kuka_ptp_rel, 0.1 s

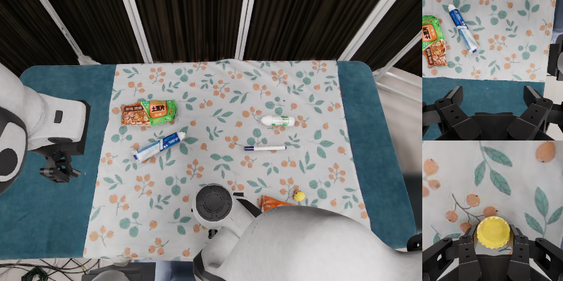R joints 15 0 26 -172 -7 173 93, 224 -44 28, 1 0 -100, -100 0 -1, 42. L joints 0 -41 1 -153 1 113 44, 334 253 308, 2 0 -100, -100 -2 -2, 85. Camera 157 -37 853, 35 0 -94, 0 -100 0

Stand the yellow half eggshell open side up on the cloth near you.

R: PTP_REL {A1 -0.02, A2 -0.08, A3 0.15, A4 0.03, A5 0.45, A6 -0.17, A7 -0.53}
R: GRIP(70.3)
